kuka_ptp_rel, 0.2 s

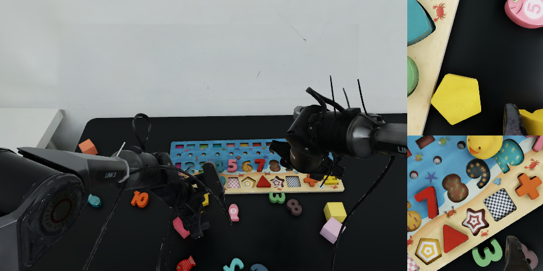R joints 30 114 -75 -29 47 81, 398 -161 121, 33 -21 -92, -55 -84 0, 35. L joints -24 123 -67 -35 30 78, 340 65 28, 4 -34 -94, -97 -24 4, 36. Camera 26 40 642, 68 2 -73, -3 -100 -5

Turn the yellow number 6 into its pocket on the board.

R: PTP_REL {A1 -3.02, A2 -2.29, A3 -6.14, A4 11.65, A5 7.87, A6 -13.24}
R: GRIP(34.4)
L: PTP_REL {A1 0.10, A2 -3.25, A3 -1.65, A4 1.13, A5 2.56, A6 -1.42}
L: GRIP(0.0)
